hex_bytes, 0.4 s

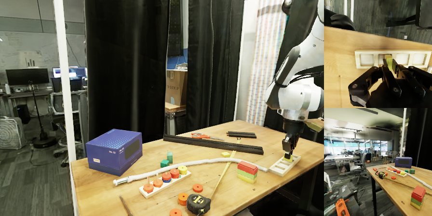R 545 408 738, -2 100 -2, -78 -3 -62, 14. Camera 448, -1 24 97, 100 3 0

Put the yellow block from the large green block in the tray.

8047FB808800800800FFF
